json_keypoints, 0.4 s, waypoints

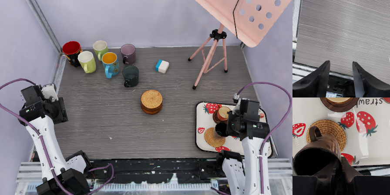R 141 -335 116, 47 -10 -87, -19 -98 1, 6. L 179 391 176, 48 13 -87, 27 -96 0, 38. Camera -172 10 951, 50 2 -86, -1 -100 -2
{"right": {"points": [84.3, -322.8, 221.3, 143.7, -322.1, 116.3, 138.8, -347.5, 116.5]}, "left": {"points": [121.6, 375.1, 279.9, 187.0, 362.9, 175.8, 171.1, 418.9, 175.5]}}

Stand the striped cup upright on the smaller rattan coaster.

{"right": {"points": [89.6, -319.9, 194.6, 144.8, -319.4, 87.6, 141.5, -339.1, 87.6]}, "left": {"points": [121.7, 375.2, 280.1, 187.2, 363.0, 176.1, 171.4, 418.7, 175.8]}}
